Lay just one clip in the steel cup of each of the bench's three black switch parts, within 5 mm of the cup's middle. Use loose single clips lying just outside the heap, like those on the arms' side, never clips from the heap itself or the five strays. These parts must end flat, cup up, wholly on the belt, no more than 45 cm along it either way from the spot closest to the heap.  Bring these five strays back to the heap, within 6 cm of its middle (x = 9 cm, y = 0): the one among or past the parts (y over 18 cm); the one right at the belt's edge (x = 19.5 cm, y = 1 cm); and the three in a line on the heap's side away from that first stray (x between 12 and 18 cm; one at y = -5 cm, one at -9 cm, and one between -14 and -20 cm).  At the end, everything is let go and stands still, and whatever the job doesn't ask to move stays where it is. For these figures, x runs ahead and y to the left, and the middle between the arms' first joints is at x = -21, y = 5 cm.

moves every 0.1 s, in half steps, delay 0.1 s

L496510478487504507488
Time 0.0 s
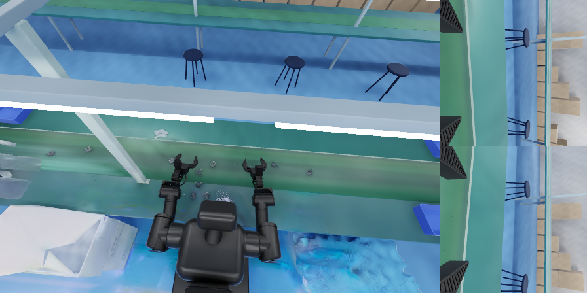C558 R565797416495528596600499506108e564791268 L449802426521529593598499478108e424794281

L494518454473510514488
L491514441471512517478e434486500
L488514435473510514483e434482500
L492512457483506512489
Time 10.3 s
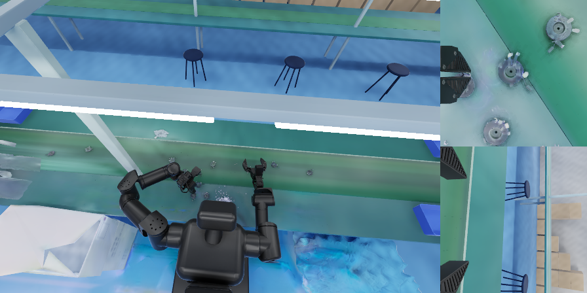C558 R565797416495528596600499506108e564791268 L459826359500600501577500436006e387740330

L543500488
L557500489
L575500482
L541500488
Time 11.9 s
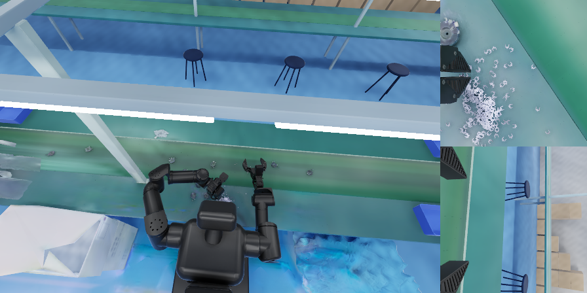C558 R565797416495528596600499506108e564791268 L503828349501600501577500436006e418746346

L536520493e541484515
L520514498502500502514
L502510502502500502512
L494504504500500502510
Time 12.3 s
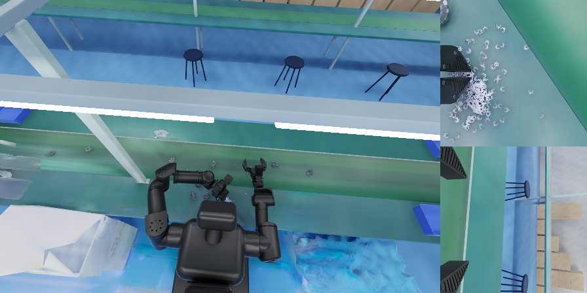C558 R565797416495528596600499506108e564791268 L508831348501600501577500436014e423745348

L494500503
L494492503e503474510
L496482502e501466512
L481476488502490502500
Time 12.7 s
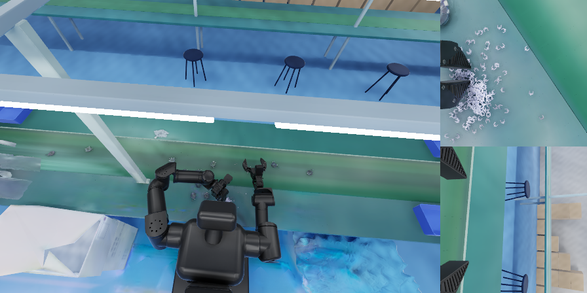C558 R565797416495528596600499506108e564791268 L507829348501600500577499436017e422744348

L467476469502478502500
L458490459500478502500
L466500459500484500500e461492491
L469504467500488500500e471484494
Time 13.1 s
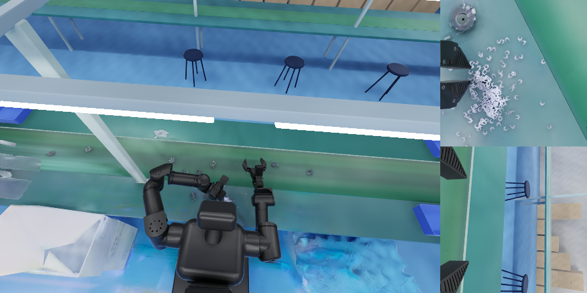C558 R565797416495528596600499506108e564791268 L502827341501600501586499449017e415743346

L470504476500492502500
L479504486500494502500
L485508489500492502500
L485510489500490502500e494486503
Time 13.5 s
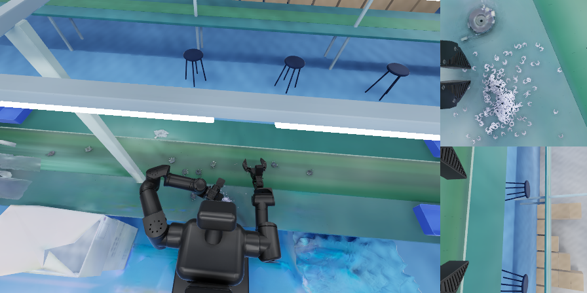C558 R565797416495528596600499506108e564791268 L498827338501600501589499454017e411741345

L483512487500492502500e496482504
L483510491500494502500
L485510491500492502500
L485510491500490502500
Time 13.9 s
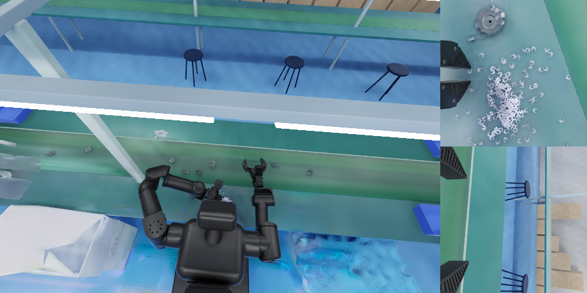C558 R565797416495528596600499506108e564791268 L497829336501600501591499458017e410740345

L487508491500494502500e500488504
L490506497e503482506
L492500503
L494500501
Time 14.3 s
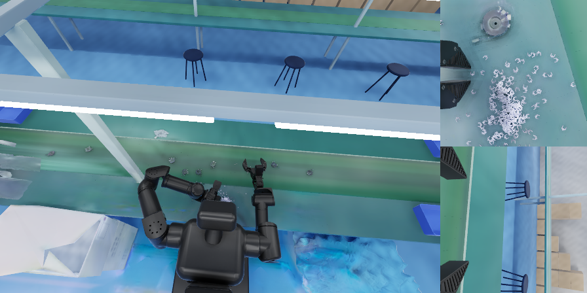C558 R565797416495528596600499506108e564791268 L495830335501600501592499462017e409740345

L496500498
L496502500
hold
hold
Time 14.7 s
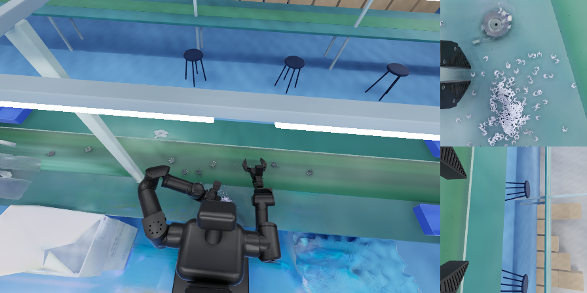C558 R565797416495528596600499506108e564791268 L495830335501600501592500462017e410739345

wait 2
L500506504
L503512506
L503514506
L503516506
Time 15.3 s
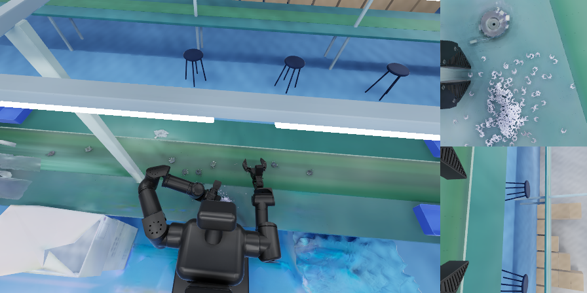C558 R565797416495528596600499506108e564791268 L495831336501600501592500462017e410739346

L500510504e511490507
L500510502e511488507
L498508504
L498508502500500502483
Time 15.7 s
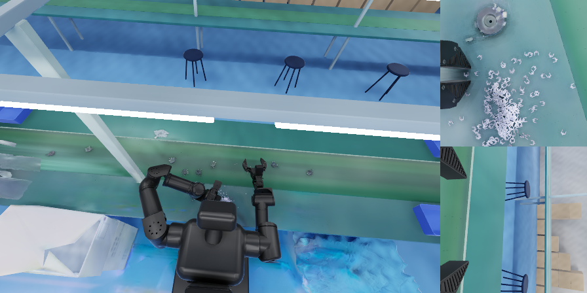C558 R565797416495528596600499506108e564791268 L495833336500600500592500462017e412738346

L500504502500500500483
L500504500500500500488
L498498500500500500495
L498498500500500500495
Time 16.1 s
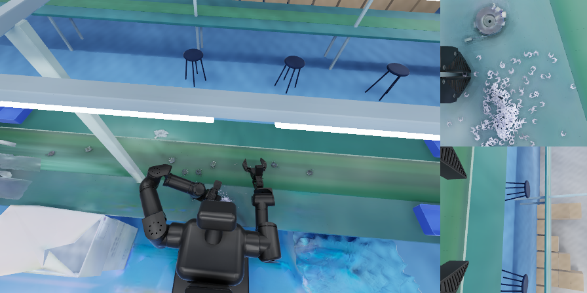C558 R565797416495528596600499506108e564791268 L496833337500600501592500461005e412738347

L498498500500500500495
L498484500
L498470500
L486462519502484500495
L469460535502470500495
L459474542500468498495
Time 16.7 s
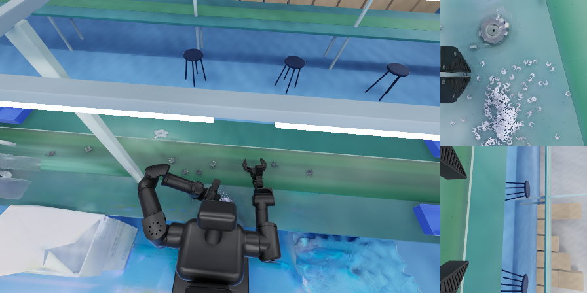C558 R565797416495528596600499506108e564791268 L493828338499600501595501468005e409736346

L465488537500476498495
L469498533500482500495e473482490
L476498526500486500495e481480494
L480498522502490500495
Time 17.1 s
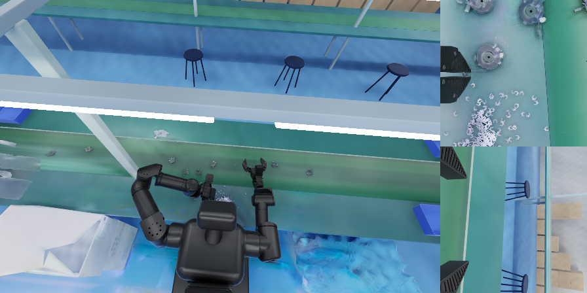C558 R565797416495528596600499506108e564791268 L486826346500600500599500485005e401733343

L483504515502488500495
L485506513500488500495
L487508509500488500495
L489508509500488500495
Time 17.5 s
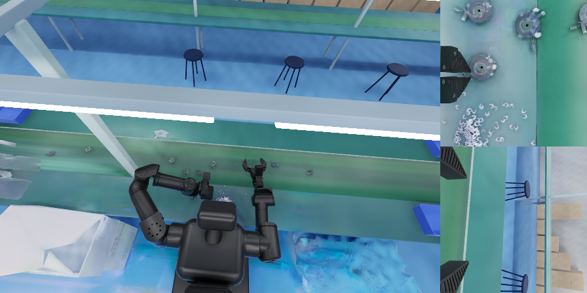C558 R565797416495528596600499506108e564791268 L483826349500600501600500493005e399733342

L489508507500490500495
L489508507498490500495
L489508507498490500495e496492498
L492506505500494500495e498492500
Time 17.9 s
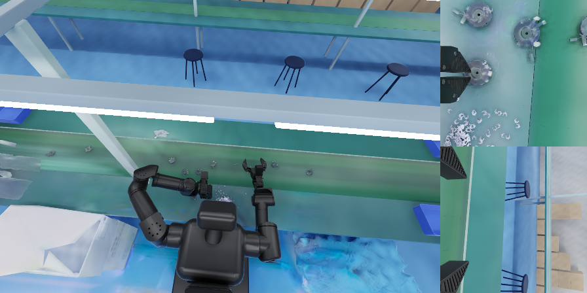C558 R565797416495528596600499506108e564791268 L482828350500600500600500499005e398733341

L494502504
hold
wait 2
L503506508
L503512514
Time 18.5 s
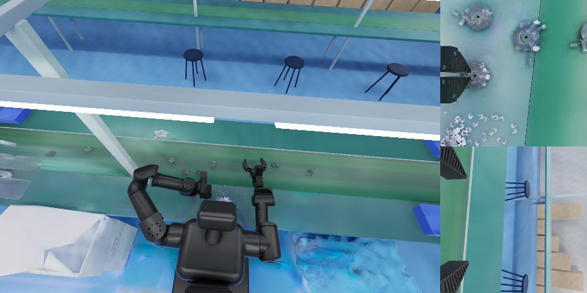C558 R565797416495528596600499506108e564791268 L481828351500600501600500500005e398732341

L501514514
L499512508
L500508502
L500504500
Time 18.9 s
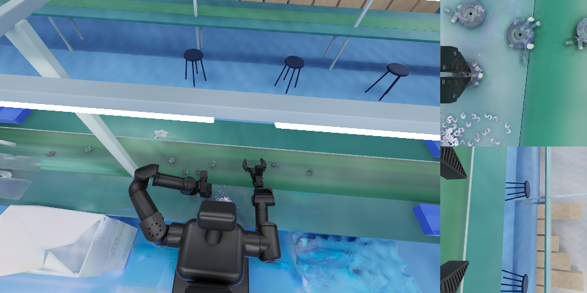C558 R565797416495528596600499506108e564791268 L481830353500600501600500500005e399733342

L500502498500500500540
L500502500500500500540
L500502500500500500540
L500500498500500500526
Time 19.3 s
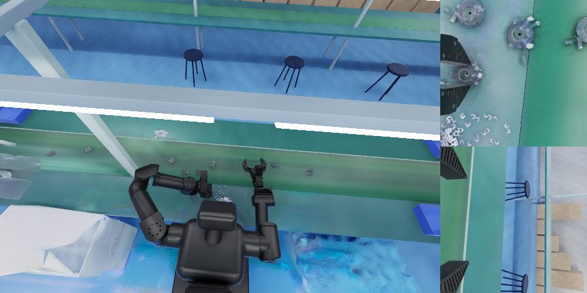C558 R565797416495528596600499506108e564791268 L481830353500600501600500500041e399733342

L498502504500500500513
L499502510500500500506
L499508510
L500512504
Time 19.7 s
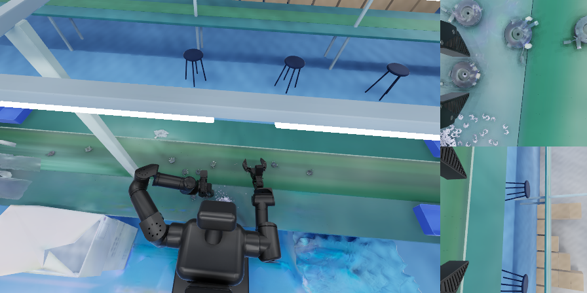C558 R565797416495528596600499506108e564791268 L481831354500600501600500500053e399733342

L500514500
L500510498498500500492
L500506500500500500492
L500502500500500500487
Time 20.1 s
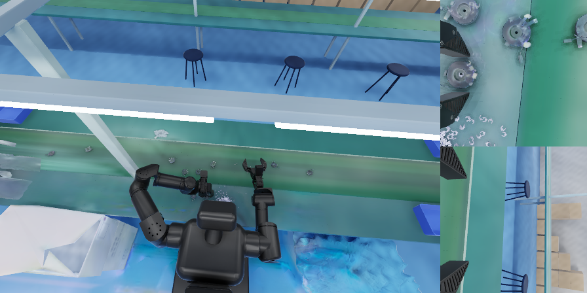C558 R565797416495528596600499506108e564791268 L481833354500600501600500500048e400734342

L500500500500500500491
L502500500500500500486
L502500500500500500490
L502500500500500500491
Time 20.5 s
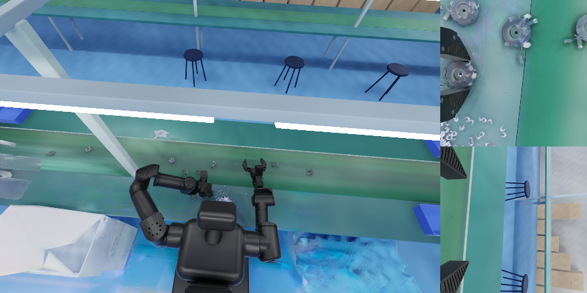C558 R565797416495528596600499506108e564791268 L481833354500600501600500500041e400733342

L502500500500500500491
L502500500500500500491
hold
L500482500
L500466500
Re534494499 L518464527500494500490
Re544492498 L535472551502488500490
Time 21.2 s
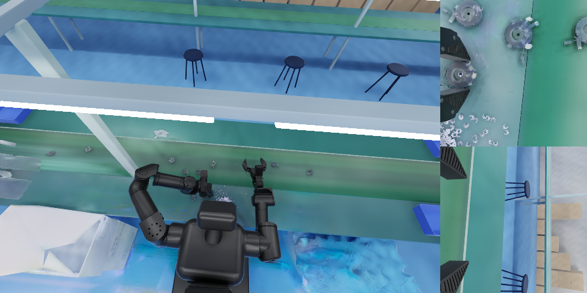C558 R565797416495528596600500505108e565791268 L482829354499600499600501502041e401732343

L528482546504490498490
L528488546502490500490
Re536490501 L535492555500490500490
Re546488500 L542490565502490500490e539518515
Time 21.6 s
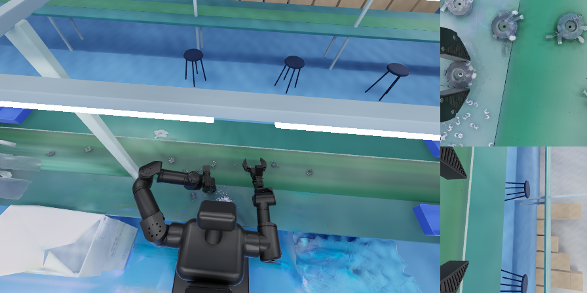C558 R565797416495528596600499506108e569790268 L489827364500600500600500508041e407732346

L538496563502488500490e539524511
L543500561500488498490
L541500559500488498490
Re534490501 L540504563500488500490
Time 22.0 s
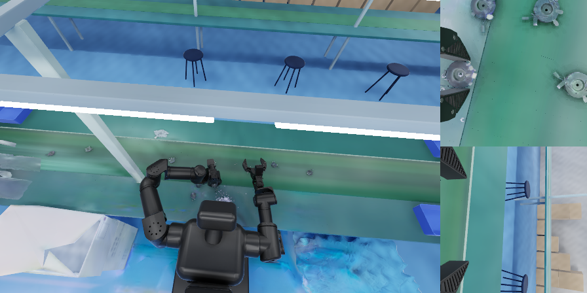C558 R565797416495528596600498506108e574789268 L497827376500600500599500516041e416735348

Re534490501 L540508563500486500490
L530504546502490500490e538528501
L521510534500488500490e528534496
L522518528498484498490
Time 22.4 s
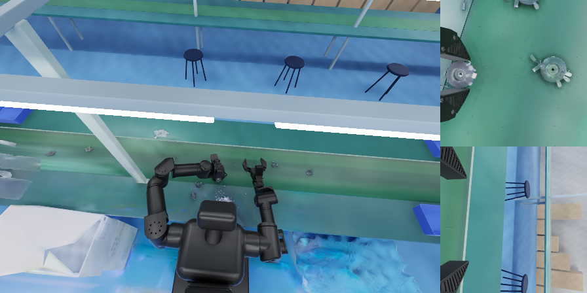C558 R565797416495528596600498506108e577788268 L503828385500600501597500524041e425738350

L514520521500490500490
Re522492502 L503520510
R492512481484498497487e526490504 L498516502
R482526459467496495487 L498512500e499520494
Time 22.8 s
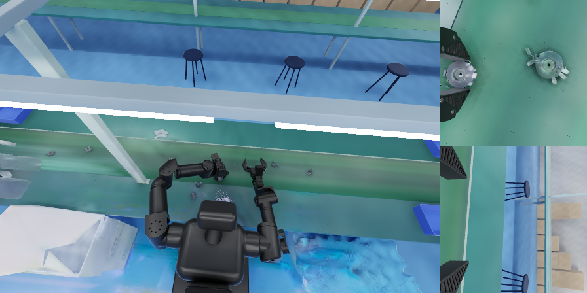C558 R565798415495531595600499506107e578788268 L505832388500600500596500528041e428742349

R475520448465496495476 L498506500500500500514e497518494
R475520444467496495482 L500502500500498498514
R483512463480498498488 L496498504500498500512
R481512464478498498483 L498496502500500500505
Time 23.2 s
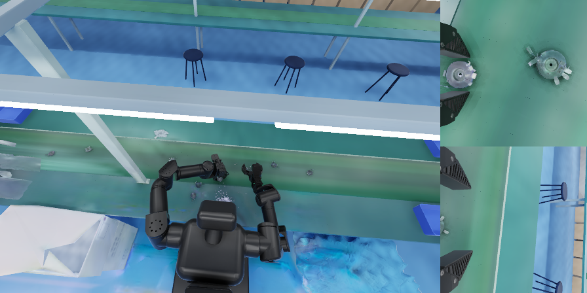C558 R561805405494553585600497509085e579787271 L505833387500600500596500528051e428744349

R475526448470498497486 L498494502
R479510466480496498489e494498527 L498494502
R479512466480496498483e493498533 L498484502
R484528449469498495486 L498472502
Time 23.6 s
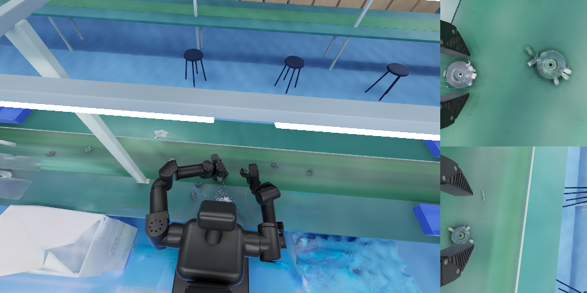C558 R557810395494569572599496512068e576788277 L505832387500600500596500528053e428744349

R481518464478498498489 L500474504
R481514467478498498483 L492478477500498500489
R482528449469496495486 L483480447500498500489
R488528455473496494489e547474534 L488484455500500500490
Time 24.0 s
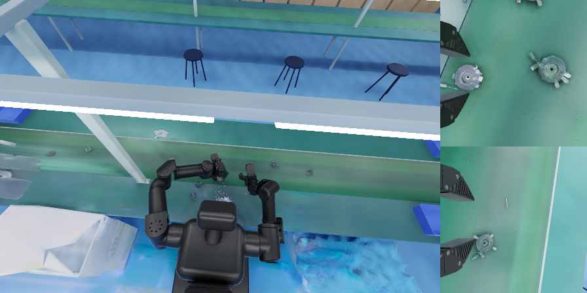C558 R551815387494580559599497514048e576786284 L503828383499600500596500529046e424743348

R490528455471496494483e535478531 L490492449500502500483
R488528455471498494486 L483496439500500500486
R482526457474498496489 L478498426500500500490
R482528455474496496483e552466524 L480500425500500500484
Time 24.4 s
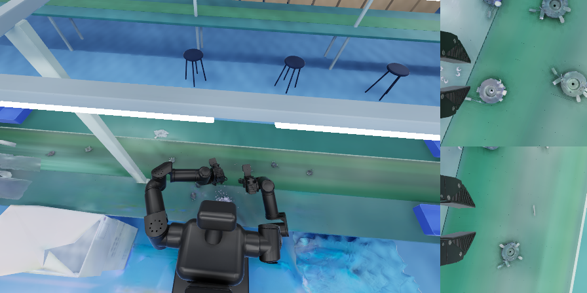C558 R548820377495590543599498516033e584781290 L501826372500600501595500530031e418743347

R484530453471496494485e571452528 L479502423498502500486
R492528453473496492489 L480504425498502500489
R490526455475496492500 L480506427500500500495
R490524459477496494500e541452533 L482506433e488488501
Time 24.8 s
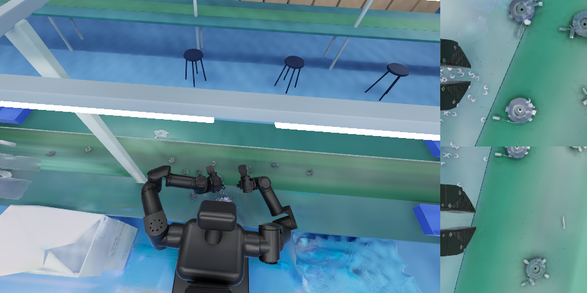C558 R544824369496596527598499518020e592775295 L498826360500600501595499530019e413745345

R495520464479496494500 L483508441e495478506
R498516472484498495500 L484502459
R498510482490500497500 L490502473
R501508484488500497500e518470523 L490504479
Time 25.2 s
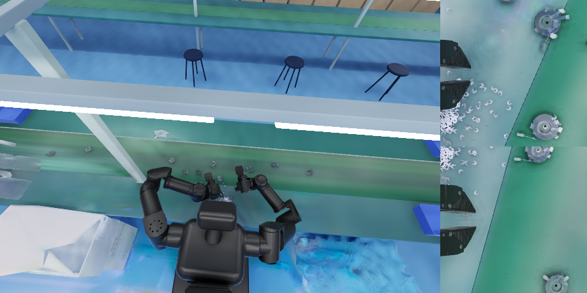C558 R541828363497599515598500520019e596769300 L495827349500600501596499529018e411743345

R501508484486500495500e517466529 L490506479e503484506
R505506488488498495500 L490506477e507480509
R503506488490498497500 L495502486
R503506488490500497500 L495502486
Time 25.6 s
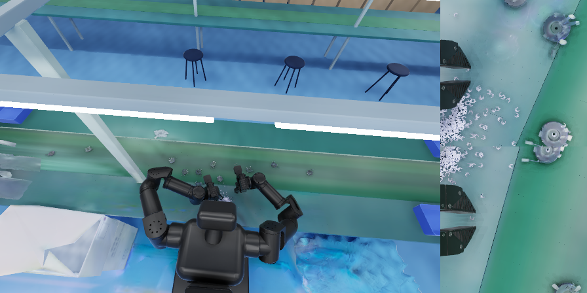C558 R541829360499600506598500521019e598764305 L494828345500600501595500530018e412741345

R499506486490500497500e512468523 L497504484
R501506488490500497500e514462527 L497504484
R509502493494498497500 L497504486e506490505
R508502495 L497502492e506488505
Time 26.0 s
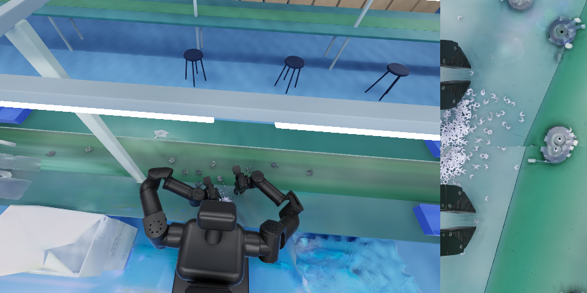C558 R540830358500600501598500522019e599760308 L493829342500600500595500530018e412741346

R506502496
R506502496
R506500496
R506500496
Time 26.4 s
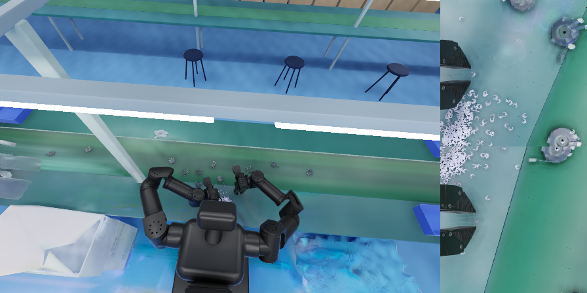C558 R540831358499600500598501522019e599760309 L493829342500600501596500530018e412740346

R504500498
hold
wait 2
R501506506 L499506506
R499510510 L495512512
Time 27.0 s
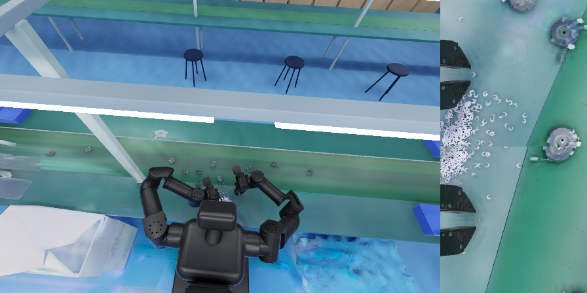C558 R541831358500600500598500522019e599759309 L493829342500600501596499529018e412740346

R495510510 L491514517
R493508509e504472522 L491514515
R495506508e508466523 L495512512
R507504513 L495512512
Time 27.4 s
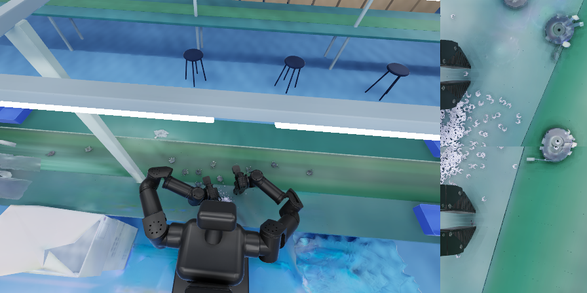C558 R539833359499600499598501522019e598758311 L492831345500600501596499529018e411740346

R501508508 L495512508
R498510504 L494514504
R496506500498500500481e503480514 L496510500498498502482
R498504500498500500481e505474516 L496506500498498502482
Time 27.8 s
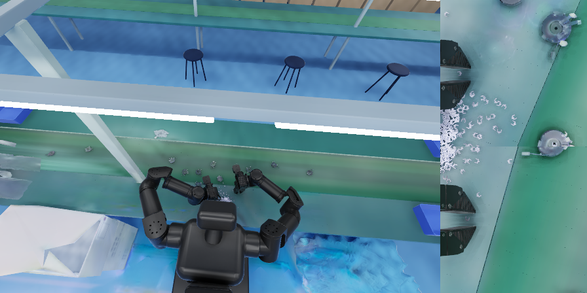C558 R539834361500600499598501522014e599755313 L492833346500600501596500530012e411740346

R502500502500500498487 L500502500500498500488
R500500502500500500495 L500502500500500500495
R500500500500500500495 L500502500500500500495
R500500500500500500495 L500502500500500500495
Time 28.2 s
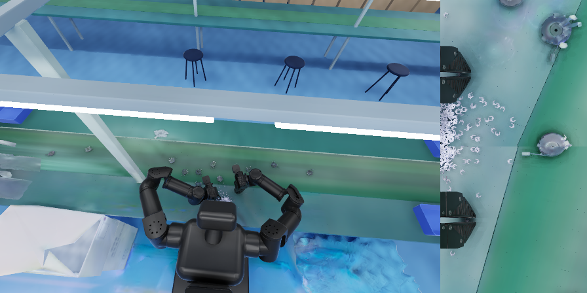C558 R540834361500600499598500522006e600752314 L492833346500600500595500530005e411740346

hold
R500488500 L500488500
R500474500 L500474500
R477472484 L489466511500514500495
R455476466 L478468524500530498495
R461490469e505482510 L482482524502520500495
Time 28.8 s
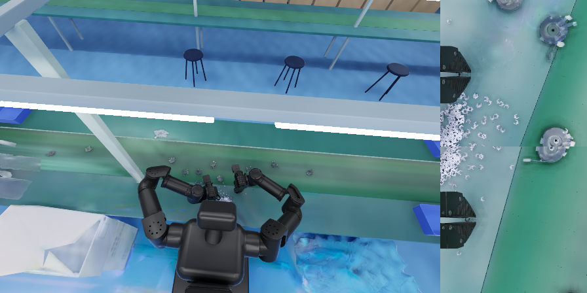C558 R536829358501600499598499521006e600751315 L490828347500600499598500519005e408737345

R459500465e501480512 L476490528502514502495
R459500465 L472492524500522500495
R450504454 L467490535502520500495
R457512462 L461492539502524500495
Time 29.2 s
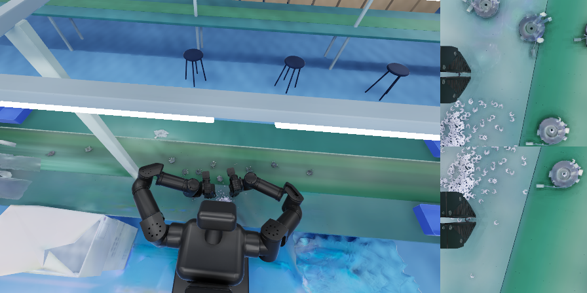C558 R528829351500600499598500521006e599750316 L485827351500600500600500505005e402731344

R465518469e489496513 L456492544502530500495
R478516482500500500514e495482516 L446494553502532502495
R494506497502498500513 L448498551502534502495e477484488
R500500502502500500511 L448500551502532502495e481490490
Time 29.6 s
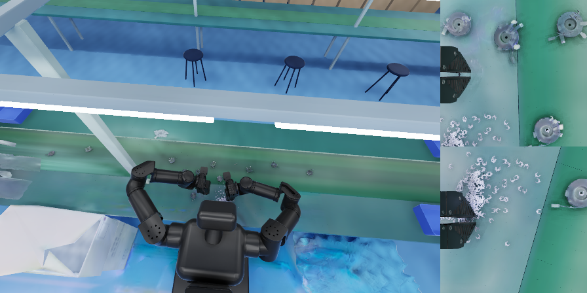C558 R523832347500600499598500521014e597750318 L476826359500600500598500480005e397726342

R500498500500500500505 L452502548502532500495
R500490500e503476512 L454504550502532500495
R500482500e505468516 L450506550502532502495
R512478527502504500500 L459508538502528502495
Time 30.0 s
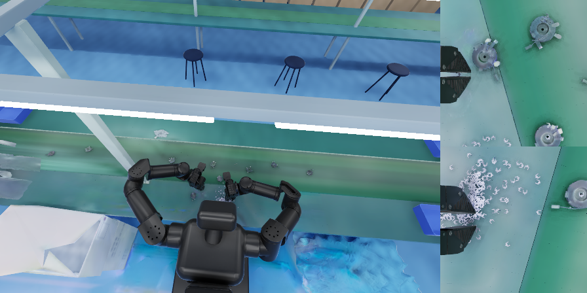C558 R523831347500600499598500521018e598748319 L467827368500600500590500457005e396724341

R522482542502508500500 L474506526500524500495
R524484546500508500500 L483506515500520500495
R515488533500506500500e501472512 L489502515502512502495
R512500527e499476512 L497500508
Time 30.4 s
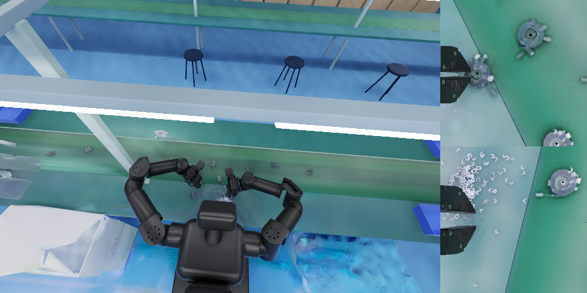C558 R527828354500600499599500517018e599743321 L463829371500600500583500445005e397723342

R512508523502504500500 L501498506
R512510519500504500500 L500498504
R507508515500504500500 L500498504
R505508514 L500498504
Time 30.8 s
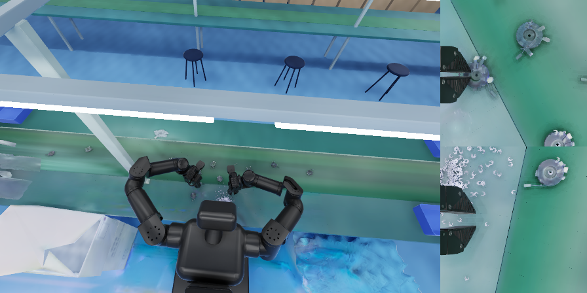C558 R529829358500600499599500514018e599741322 L463829371500600500583500444005e397722342

R503508512500502500500
R505508512e497488508
R503508512500504500500e497486508
R503504508
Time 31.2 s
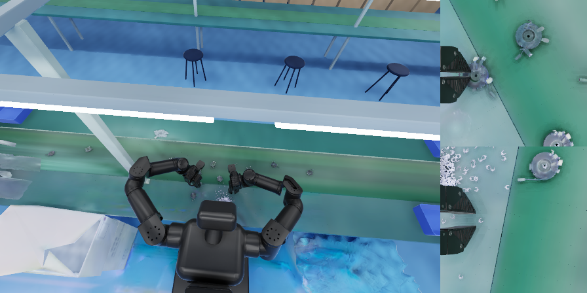C558 R530831360500600499599500512018e598740322 L463829371500600501583501444005e397722342

hold
hold
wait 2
L513506515
L525512530
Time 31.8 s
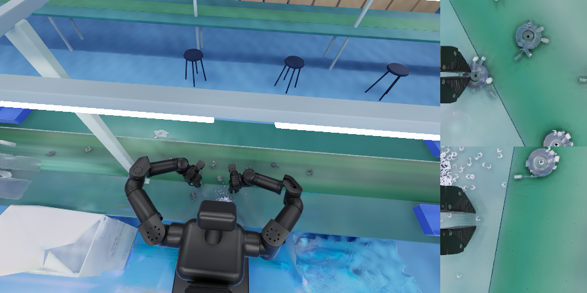C558 R530831360500600499599500511018e598740323 L464829373500600501583501444005e398722343

L518510521
L503510508
L500510502
L502508500
